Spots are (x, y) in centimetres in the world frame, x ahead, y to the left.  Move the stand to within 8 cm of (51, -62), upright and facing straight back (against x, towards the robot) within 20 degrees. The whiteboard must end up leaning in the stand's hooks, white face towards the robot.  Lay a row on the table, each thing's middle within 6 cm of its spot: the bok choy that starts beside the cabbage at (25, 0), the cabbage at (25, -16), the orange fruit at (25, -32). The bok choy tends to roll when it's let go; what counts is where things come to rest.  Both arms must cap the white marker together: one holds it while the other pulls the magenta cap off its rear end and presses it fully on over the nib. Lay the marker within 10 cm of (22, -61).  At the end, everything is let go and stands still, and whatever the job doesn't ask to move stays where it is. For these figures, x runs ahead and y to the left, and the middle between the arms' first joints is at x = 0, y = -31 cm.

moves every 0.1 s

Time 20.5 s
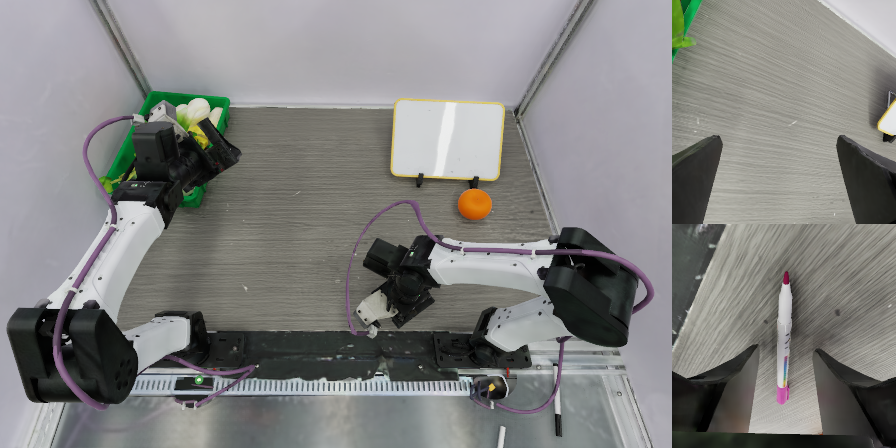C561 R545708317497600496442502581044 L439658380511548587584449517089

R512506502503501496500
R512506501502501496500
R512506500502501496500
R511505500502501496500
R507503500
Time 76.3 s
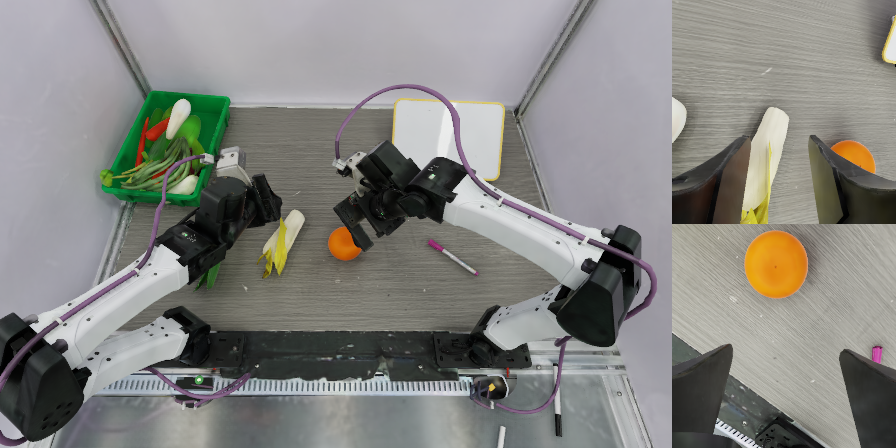C561 R520669341466587536574501567088 L466670362522544587593464495044

L484461504493506506500
L489476500493506506500
L495497494493506506500
L498508492493505505500
L499509493495504504500
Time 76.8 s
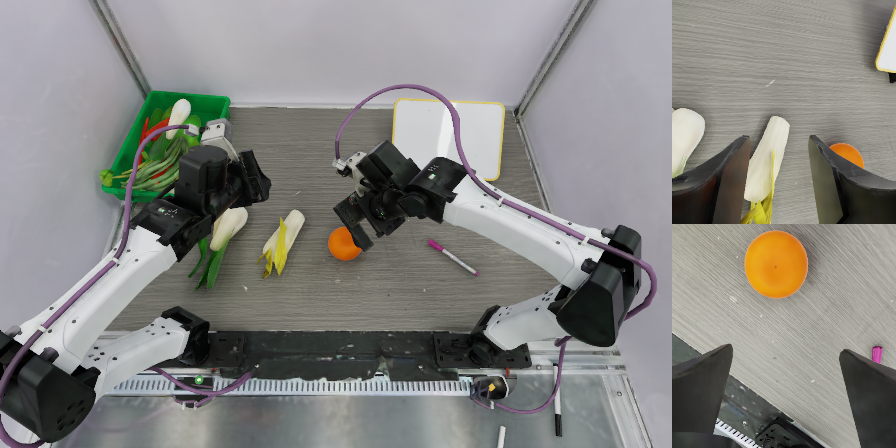C561 R520669341466587536574501567088 L461658365522548585594466495044

L499505496497503503500
L499502498498503503500
L499501498499503502500
L499500499499502502500
L499498500
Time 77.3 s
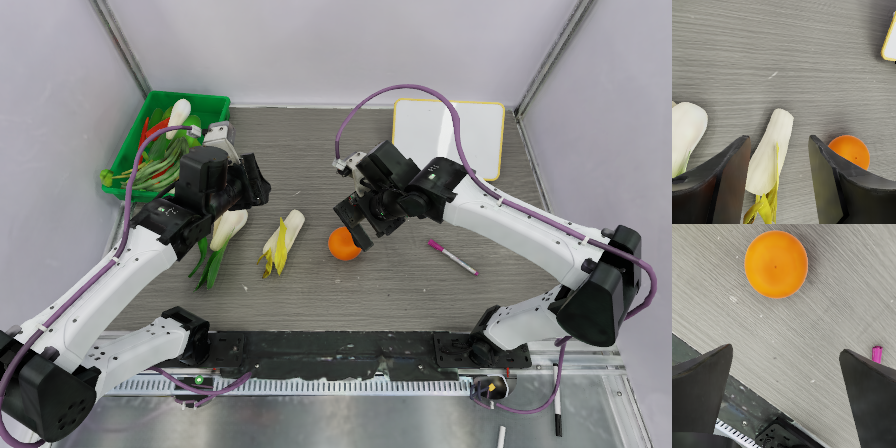C561 R520669341466587536574501567088 L461659363523551583595468494044

L500497501
L500498501
hold
hold
hold
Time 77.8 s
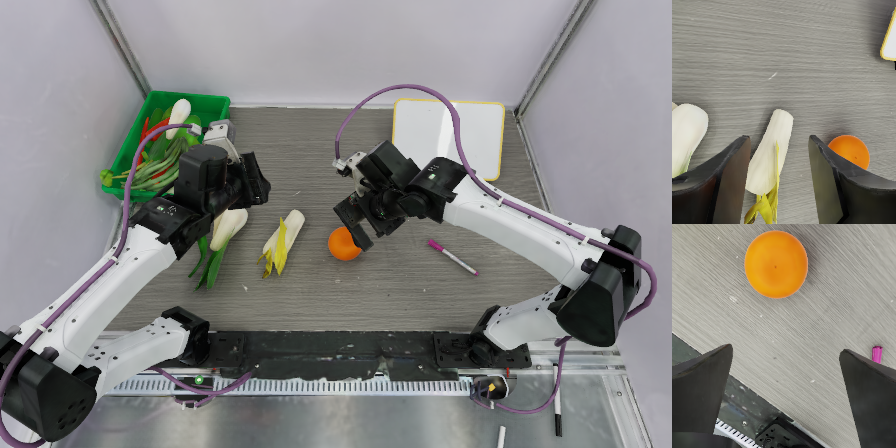C561 R520669341466587536574501567088 L461659364523551583595469493044

hold
hold
hold
hold
hold
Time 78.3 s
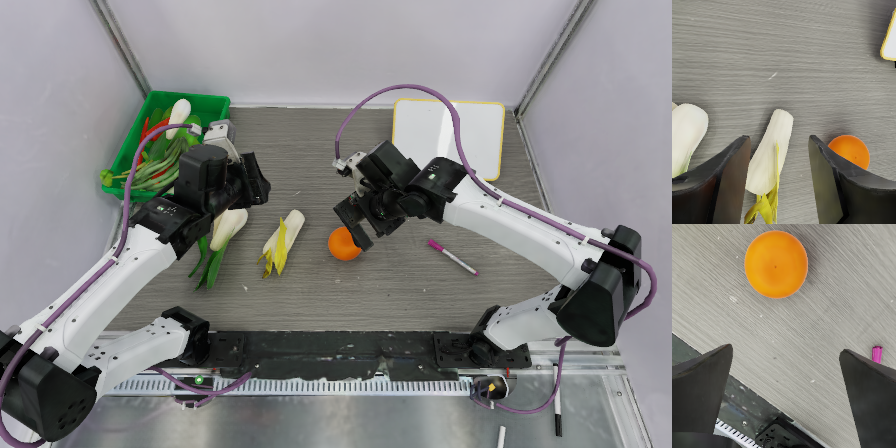C561 R520669341466587536574501567088 L461659364523551583595469493044

hold
hold
hold
hold
hold
